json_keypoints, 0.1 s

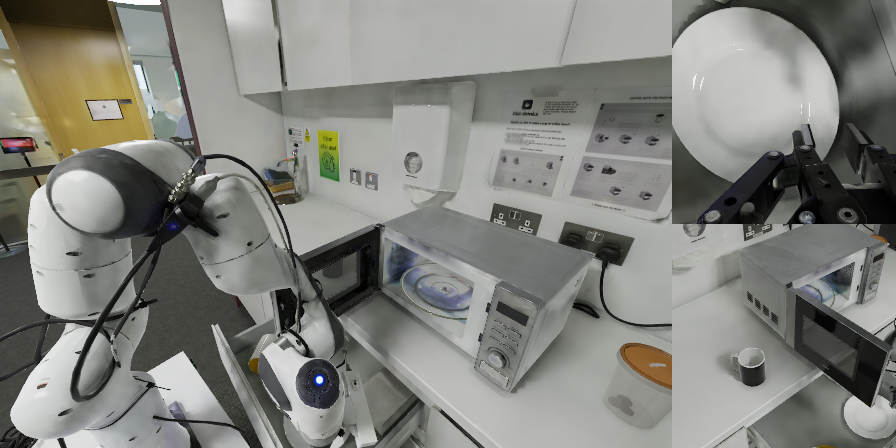R 274 -249 -137, 14 21 -97, -54 -80 -25, 29. Camera 44 -541 593, 66 63 -42, 68 -73 -3
{"arm": {"points": [257.0, -273.8, -21.1, 287.7, -229.1, -130.9, 260.9, -268.4, -143.4]}}

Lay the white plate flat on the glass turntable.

{"arm": {"points": [266.5, -275.4, -53.8, 297.1, -228.6, -163.6, 266.7, -274.2, -177.1]}}
